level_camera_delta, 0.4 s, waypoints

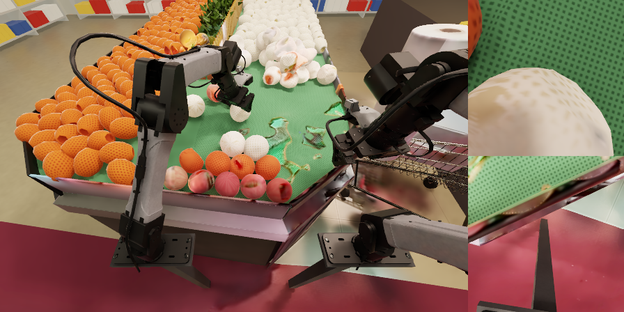R 280 376 288, -4 98 19, 98 1 18, 94. L 2 452 621, 30 91 31, 81 -7 -58, 91. Camera 511, -3 78 63, 100 4 0

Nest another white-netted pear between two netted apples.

R500499500500499500501 L502527504499499500499
